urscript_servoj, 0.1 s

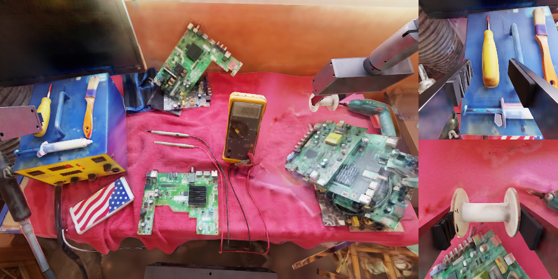R joints 144 -75 -95 -51 6 92 3, 669 -317 71, 25 5 -97, 11 -99 -2, 55. L joints 65 87 -60 -110 28 112 -41, 500 387 198, 62 19 -76, 23 -97 -6, 42. Camera 294 -10 529, 46 4 -89, 4 -100 -2
servoj([2.5200, -1.3044, -1.6555, -0.8967, 0.1030, 1.6121, 0.0469]) # right
rq_move(108) # right
servoj([1.1428, 1.5242, -1.0421, -1.9189, 0.4959, 1.9525, -0.7145]) # left
rq_move(144) # left

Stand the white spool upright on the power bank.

servoj([2.4590, -1.3260, -1.5961, -1.0878, 0.1736, 1.7337, 0.0937]) # right
rq_move(218) # right
servoj([1.1257, 1.5176, -1.0380, -2.0142, 0.3697, 1.9376, -0.5868]) # left
rq_move(44) # left
